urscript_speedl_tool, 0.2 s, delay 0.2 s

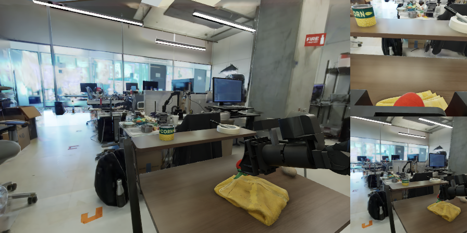R 237 250 465, -44 37 82, 88 -1 47, 40. Camera 342, 1 18 98, 100 -3 0

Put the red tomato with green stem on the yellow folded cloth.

speedl(in_tool([-0.015, -0.001, 0.001, 0.03, -0.01, 0.01]), a=5)
rq_move(133)
